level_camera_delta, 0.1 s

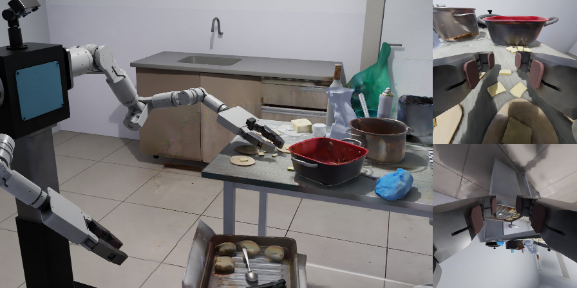R -290 798 1234, 61 74 30, -36 -8 93, 55. L 253 692 1863, 74 35 -58, -63 3 -78, 61. Base. Head 20 57. Camera 734, 0 34 94, 100 0 0

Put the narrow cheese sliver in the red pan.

R500500500500500500503 L500500500500500500497 B500500500 E500500
